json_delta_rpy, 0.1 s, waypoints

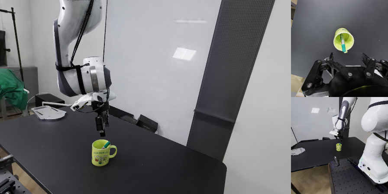R 499 91 165, 11 -17 -98, 84 53 0, 88. Camera -19 -358 556, 86 43 -28, 48 -87 14

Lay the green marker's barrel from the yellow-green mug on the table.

{"arm": {"position": {"x": 2.9, "y": -7.4, "z": -20.8}, "rotation": {"roll": -0.1, "pitch": 0.0, "yaw": 3.3}, "grip": 0.75}}
